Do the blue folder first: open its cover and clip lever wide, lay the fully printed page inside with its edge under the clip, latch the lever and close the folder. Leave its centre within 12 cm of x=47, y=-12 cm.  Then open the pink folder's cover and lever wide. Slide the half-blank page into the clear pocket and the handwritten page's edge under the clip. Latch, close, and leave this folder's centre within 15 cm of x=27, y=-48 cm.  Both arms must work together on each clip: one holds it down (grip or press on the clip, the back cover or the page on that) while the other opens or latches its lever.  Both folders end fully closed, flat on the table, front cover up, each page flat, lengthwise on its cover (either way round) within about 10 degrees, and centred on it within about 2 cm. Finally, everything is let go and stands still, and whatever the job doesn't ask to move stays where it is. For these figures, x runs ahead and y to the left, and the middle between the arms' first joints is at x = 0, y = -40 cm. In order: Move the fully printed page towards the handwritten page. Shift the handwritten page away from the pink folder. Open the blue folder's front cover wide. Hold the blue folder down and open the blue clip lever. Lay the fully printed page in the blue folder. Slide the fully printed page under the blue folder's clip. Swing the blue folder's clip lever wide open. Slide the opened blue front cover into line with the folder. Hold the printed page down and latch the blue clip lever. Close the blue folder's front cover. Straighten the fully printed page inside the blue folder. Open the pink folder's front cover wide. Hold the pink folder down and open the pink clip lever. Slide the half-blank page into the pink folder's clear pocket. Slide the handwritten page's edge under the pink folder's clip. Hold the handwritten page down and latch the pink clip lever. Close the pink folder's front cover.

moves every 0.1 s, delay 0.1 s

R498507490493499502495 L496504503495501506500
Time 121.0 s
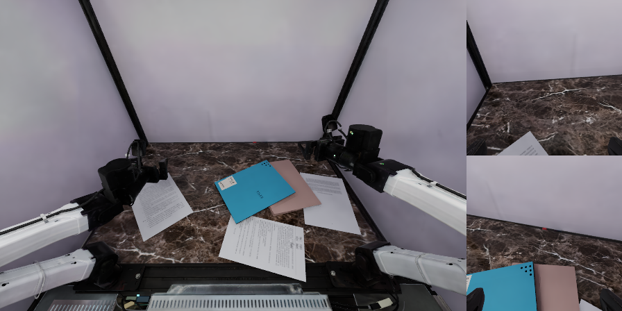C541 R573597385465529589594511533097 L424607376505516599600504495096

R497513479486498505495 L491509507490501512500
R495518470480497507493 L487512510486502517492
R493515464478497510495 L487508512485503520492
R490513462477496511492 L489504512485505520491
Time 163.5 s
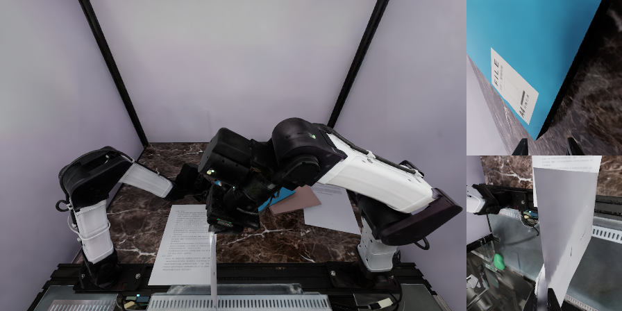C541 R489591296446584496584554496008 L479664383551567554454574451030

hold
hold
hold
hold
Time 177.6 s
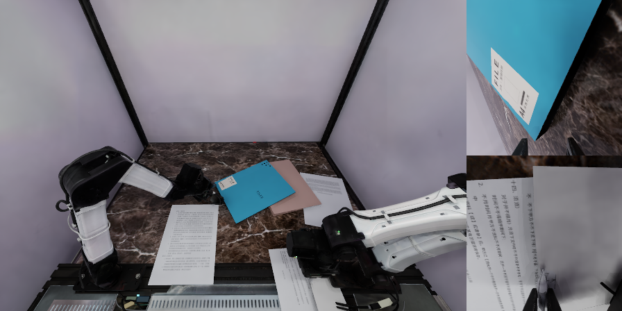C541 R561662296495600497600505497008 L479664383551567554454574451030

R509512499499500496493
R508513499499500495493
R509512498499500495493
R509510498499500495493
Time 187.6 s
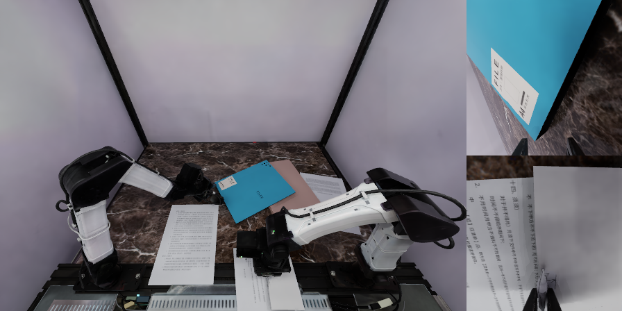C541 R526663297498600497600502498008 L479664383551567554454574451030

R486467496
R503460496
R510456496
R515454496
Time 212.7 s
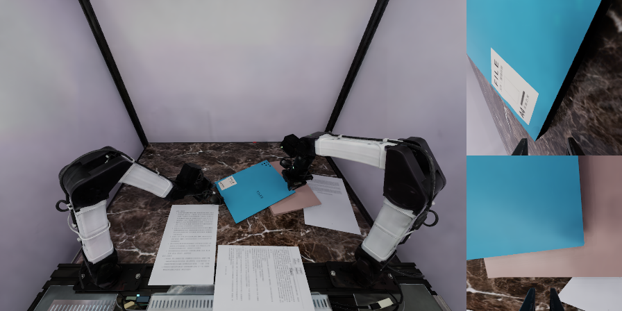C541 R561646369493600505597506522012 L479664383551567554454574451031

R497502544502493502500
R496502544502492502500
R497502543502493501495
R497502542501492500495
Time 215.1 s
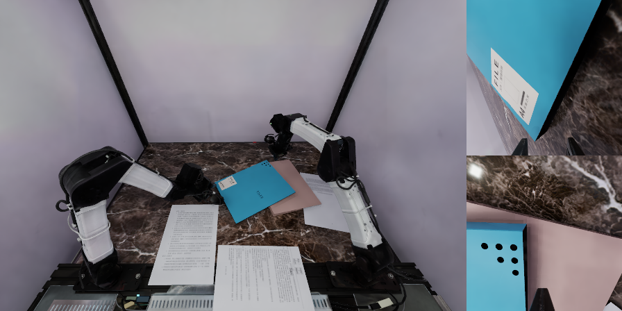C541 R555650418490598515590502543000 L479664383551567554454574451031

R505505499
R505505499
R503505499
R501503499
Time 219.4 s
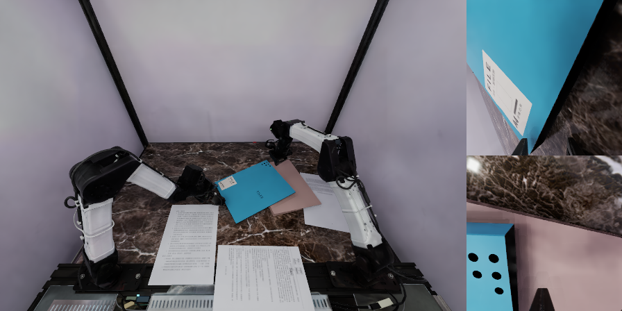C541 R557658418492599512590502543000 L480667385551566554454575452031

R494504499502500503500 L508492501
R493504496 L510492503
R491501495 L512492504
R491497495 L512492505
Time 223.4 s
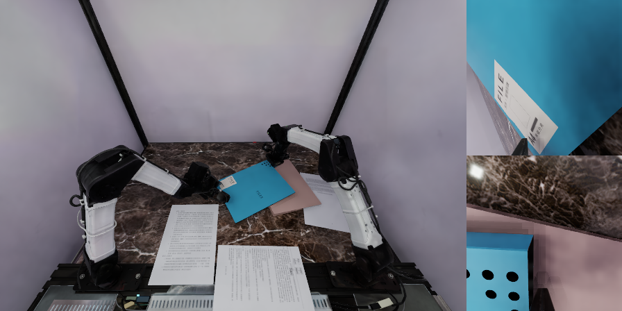C541 R553662416489598515591504542000 L485666388550567554454574451030

R493500497 L505508496499501500489
R493500496 L505507496499501499493
R492500496 L505508495499501499489
R492500496 L505509494499502499493
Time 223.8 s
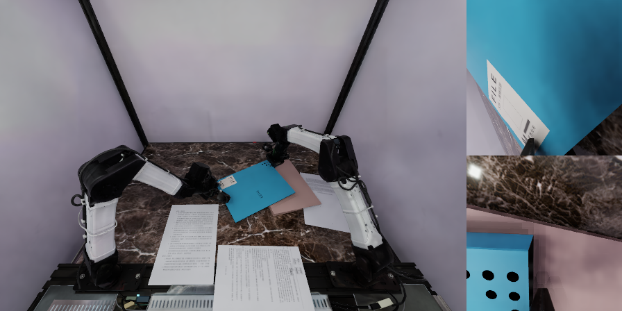C541 R553662417490598515591503542000 L484666388549568555454573451020

R492500496 L505509494499502499481
R492500495 L504510494499502499482
R491500494498498502500 L504511493498501499483
R490500494498498502500 L504512492497501499483
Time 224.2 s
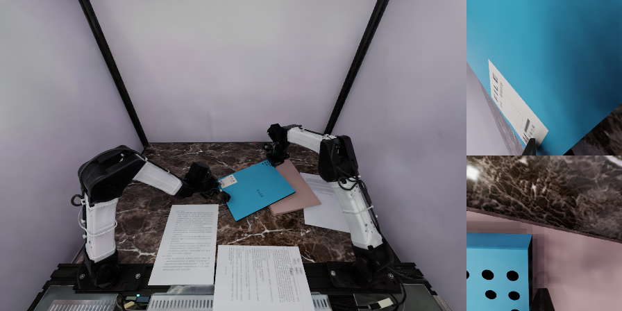C541 R554662417492598517591501541000 L485665389549566556454575452018

R490500493497498503500 L503513491497501499484
R490500493497498503500 L503513491496501500490
R490500493497498503500 L503513491496501500490
R490500493497498503500 L503513491496501500490
R490500493497498503500 L503513491496501500490
R490500493497498503500 L503513491496501500490
R490500493497498503500 L503513491496501500490
R490501493497498503500 L503513491496501500490
R490500493497498503500 L503513491496501500490
R490500493497498503500 L503513491496501500490
R490500493497498503500 L503513491496501500490
R502494499497498503500 L503513491496501500490
R515489504497498503500 L503513491496501500490
R515488505497498503500 L503513491496501500490
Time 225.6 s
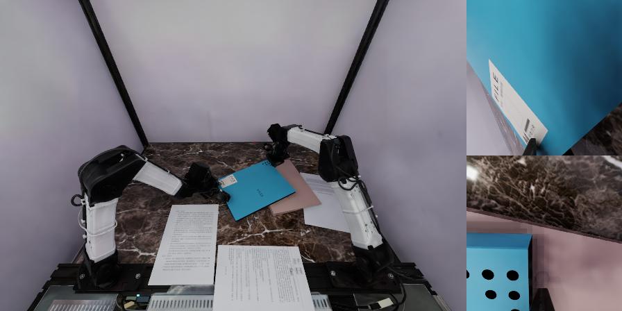C541 R554661418492598517591501541000 L485665389550566557454575453017

R526487498497498502514 L502515490495501500485
R536487490497498501509 L499519489494501502488
R544485485497498499508 L497520489494501503489
R547478482498498499507 L496519489494502504489
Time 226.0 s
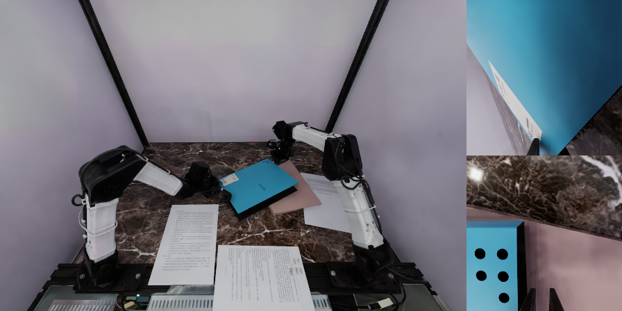C541 R559659417489598514591505541010 L487663389552563558457578454012

R548468488502498499509 L494518489494502505489
R551467490504499499506 L494517489495502505490
R553468489504499499510 L494513490493501499490
R552472488504499499510 L494509490492500494490
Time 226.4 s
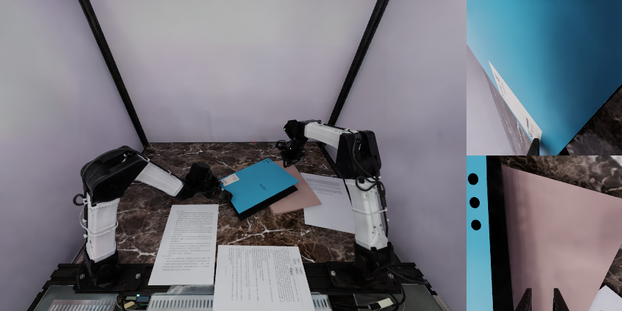C541 R570653410488599511591507542019 L487664389552562558458578454012

R549474488503498499506 L494506490491500490490
R544476482503494498511 L493502492490499486490
R539477475503490498511 L493499491489499483490
R534480471502488498508 L494498491489499483490
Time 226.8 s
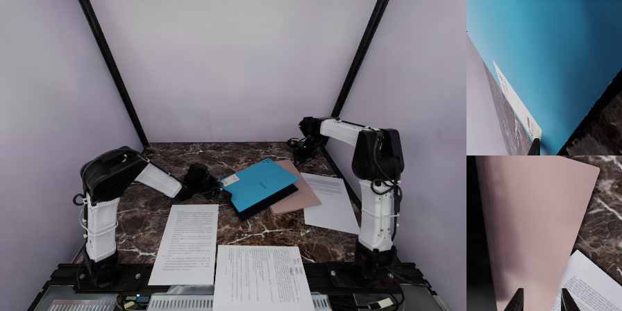C541 R582647405487598512590507543033 L488663388558559556466580451011

R528480467503485499513 L493496492489498483490
R524482465503483499513 L493495494489497483491
R522486462502482498508 L493494495489497482492
R517488476503486498500 L492491497489494480492
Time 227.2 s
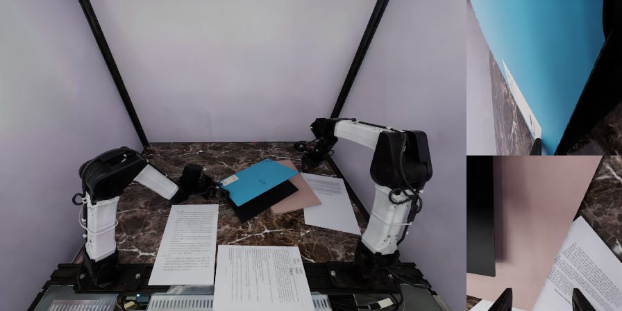C541 R587643393485598510584508554049 L487662387567553553479581445009

R514492490503491498500 L490489499489492478493
R512496498502496499500 L488487502488488477493
R512500500 L486487505488485476494
R513500501 L484485509489482476494
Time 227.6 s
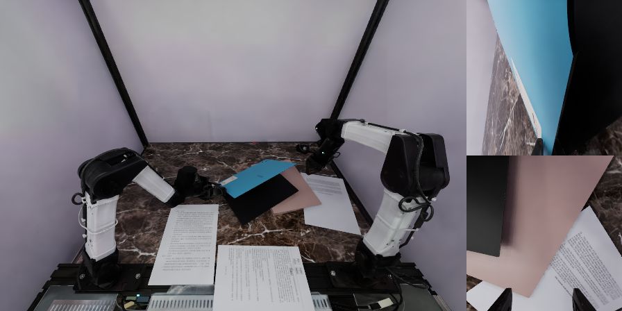C541 R588641388484598510579507561050 L486660385572546551497577436007

R513498502 L481484513490480476495
R511498502 L476483515491476478495
R506498501 L471482518492473480496
R502498501 L467481519492470481496
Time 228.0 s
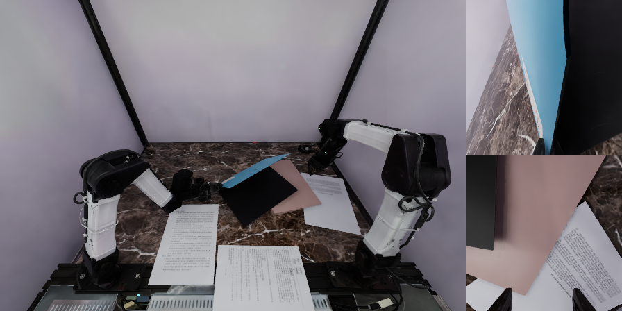C541 R591641389484598511579506561050 L484658384574539555519567428005

R501498500 L464481521493468482497
R501498500 L460480521492467483497
R501498500 L457480520491466484497
L454479519490466484498
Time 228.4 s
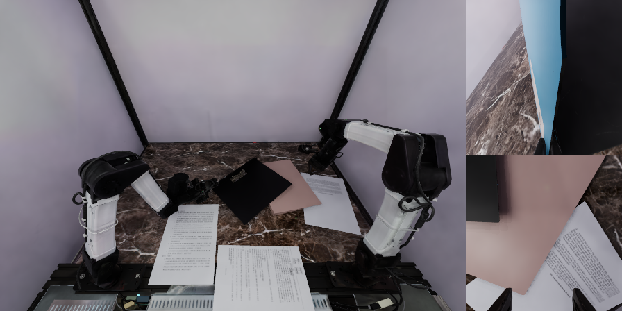C541 R591641389484598511578506562050 L478657385568535564541554426003

L452481517490467484498
L450483515489467483498
L448485514489468483499
L447485513490468482499
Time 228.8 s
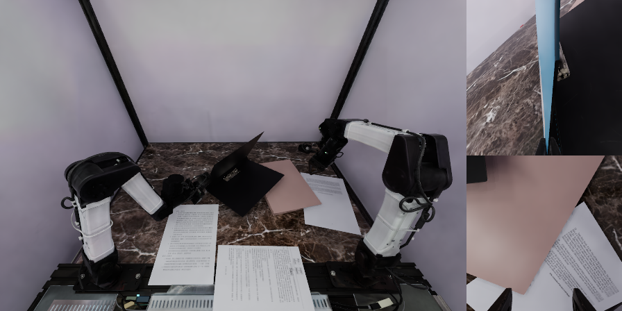C541 R591640389484598511578506562050 L469655385558537573562537431002

L449481512493470481500
L449483510494470481500
L449483509494470481500
L458483511497475486500
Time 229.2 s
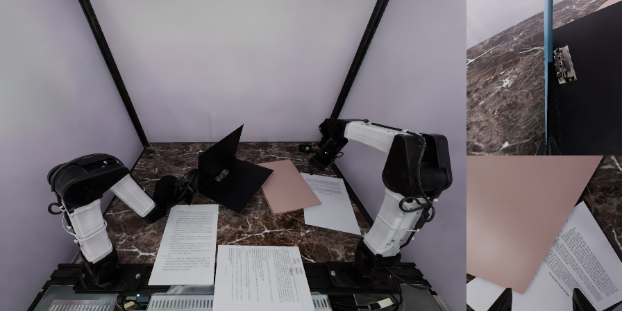C541 R591640389484598511578505562050 L459655385549539578579518442001

L459484510498476486500
L461485510500477486500
L461485509500478486500
L465485510502480490500
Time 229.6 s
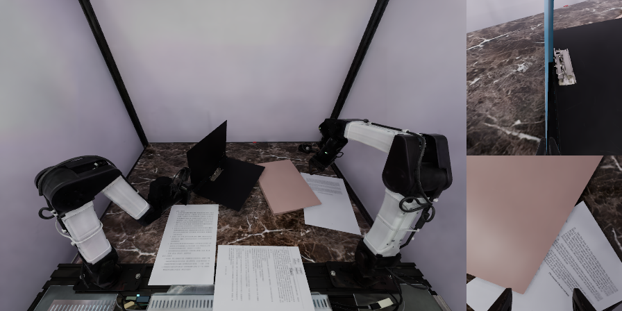C541 R591640389484598511578505562050 L452655384543540581587503452001

L467484511502481491500
L469485511503483492500
L469485510503483492500
L468485510503483492500
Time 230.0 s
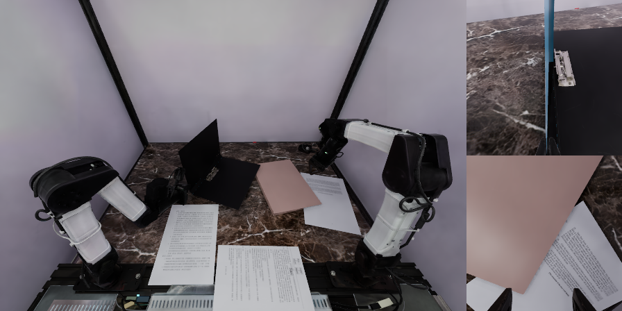C541 R591640389484598511578505562050 L448655383540540582591494458001

L469485509503483492500
L469485509503483492500
L472485510504485494500
L475485511505486496500
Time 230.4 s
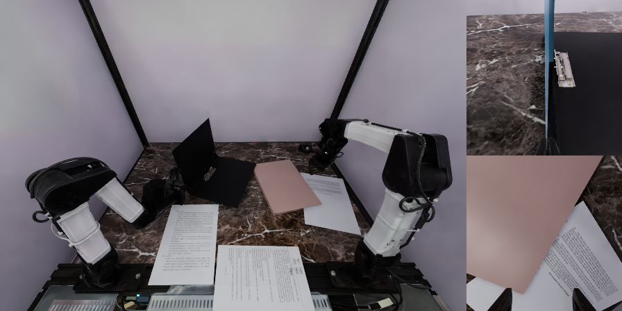C541 R591640389484598511578505562050 L445655382538539584592487464001

L477485511505487498500
L478485511505488499500
L478485511506488499500
L478485511506488500500
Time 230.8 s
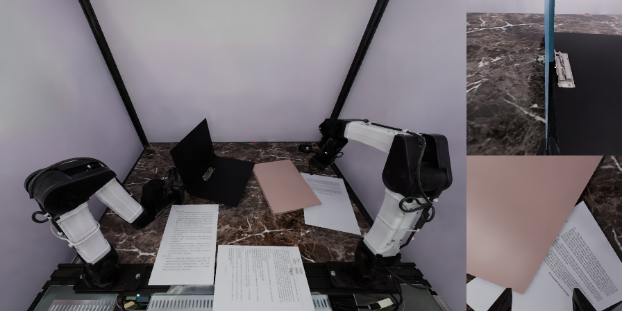C541 R591640389484598511578505562050 L444655382538539584593485466001

L481485511506489500500
L486485510506492499500
L493486508505495499500
L499487506505498498500
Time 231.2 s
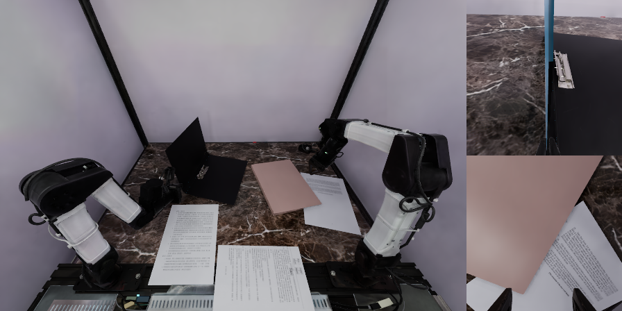C541 R591640389484598511578505562050 L439655384529539587596487474001

L503487504505500498500
L506488504505502497500
L507488503505502497500
L507488503505503497500
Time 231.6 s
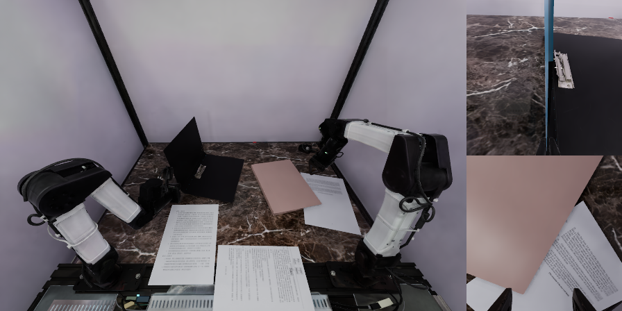C541 R591640389484598511578505562050 L437655384526540588597488477001

L507488503504503497500
L507489503504503497500
L506491502503502498500
L506493502503502498500
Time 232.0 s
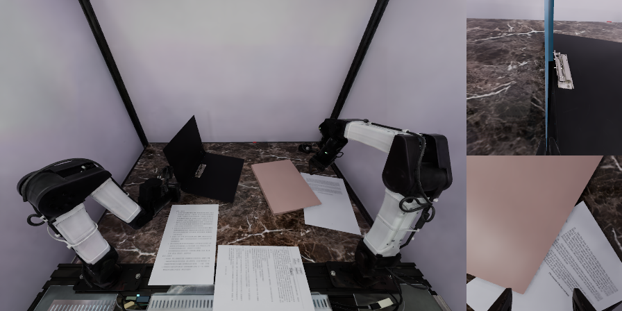C541 R591640389484598511578505562050 L437653385527538589596487476001

L504495501
L503497501
L502498501
L502499501
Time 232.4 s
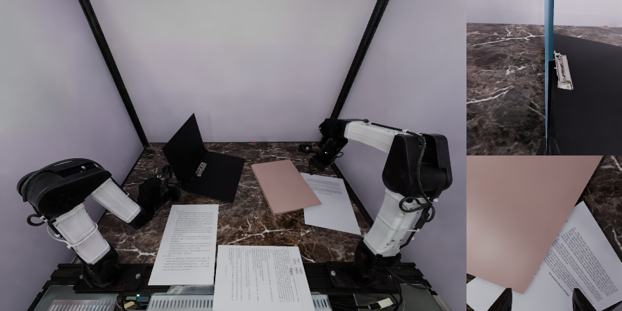C541 R591640389484598511578505562050 L438652385528536589596486475001

hold
hold
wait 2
L500506501499500498500
L500512501498500495500
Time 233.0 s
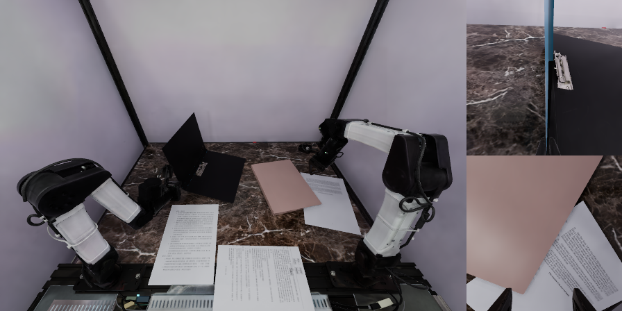C541 R591640389484598511578505562050 L438651385528535589596486475001

L499516500497500491514
L498518500496500488506
L494509501495499482507
L492509499492500479500
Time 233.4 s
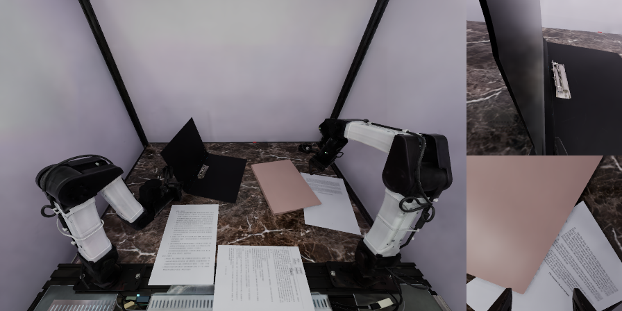C541 R591640389484598511578505562050 L439653387532532589594479474007

R485503499500498500505 L491509498490500479505
R470505498501496500505 L492512496489501480500
R458507498501495500500 L493515495487502482500
R465507499501496500500 L495519492488502488500
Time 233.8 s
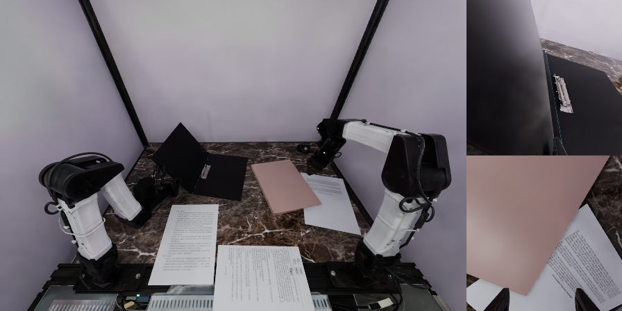C541 R587641388484598511577506563054 L436650389536525590588460476009

R467507500502498500506 L495520492487501489500
R468509502502499500506 L495522492486499489500
R461512501502498500500 L492523493484497487500
R467510501502497500500 L492523493485497490500
